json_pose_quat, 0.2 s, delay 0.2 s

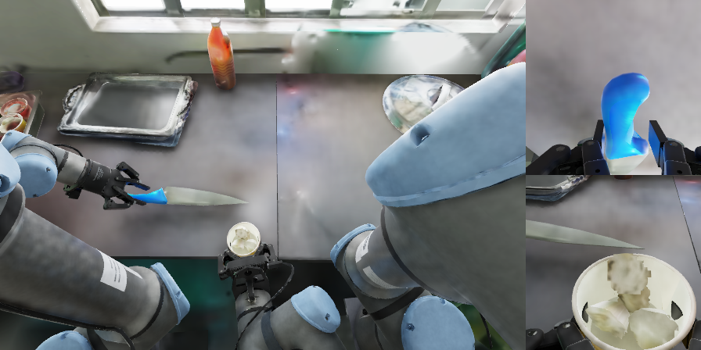R 241 15 38, 88 10 -46, 11 -99 -1, 74. L 398 301 42, -4 -59 -81, 99 -11 3, 43. Camera 40 -26 735, 49 -3 -87, -9 -100 -1
{"right": {"position": [0.241, 0.015, 0.038], "rotation": [0.032, -0.854, -0.043, -0.518], "gripper": 0.074}, "left": {"position": [0.398, 0.301, 0.042], "rotation": [0.218, 0.712, 0.629, -0.223], "gripper": 0.043}}

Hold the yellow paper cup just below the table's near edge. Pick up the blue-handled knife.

{"right": {"position": [0.259, 0.009, 0.037], "rotation": [0.029, -0.853, -0.043, -0.519]}, "left": {"position": [0.403, 0.302, 0.035], "rotation": [0.210, 0.706, 0.636, -0.230], "gripper": 0.025}}
